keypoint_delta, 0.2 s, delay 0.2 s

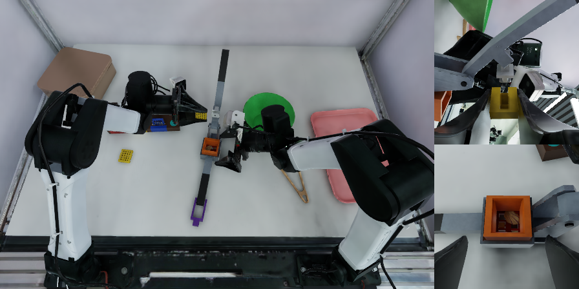R 21 673 324, -93 34 15, 16 -1 99, 83. L -31 603 399, 100 7 4, 6 -95 31, 27. Camera 715, 1 90 44, 100 -2 0

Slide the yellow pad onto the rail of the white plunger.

R500507499498499498501501506 L500500500499513496501486504
